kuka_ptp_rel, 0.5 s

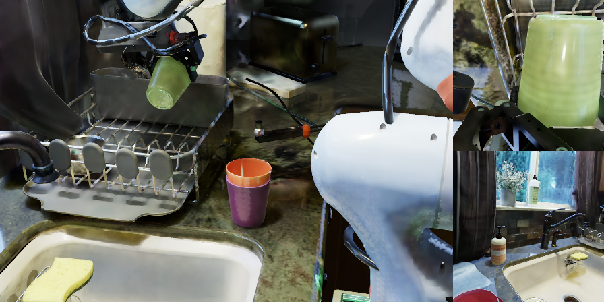R joints 86 -35 -114 -100 -63 109 85, 512 454 194, 44 -15 -89, 10 99 -12, 77. Camera -595 68 545, 89 23 -40, 25 -97 0

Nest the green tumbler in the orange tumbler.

PTP_REL {A1 -5.14, A2 15.92, A3 6.08, A4 -14.61, A5 -1.77, A6 3.46, A7 13.81}
GRIP(36.6)
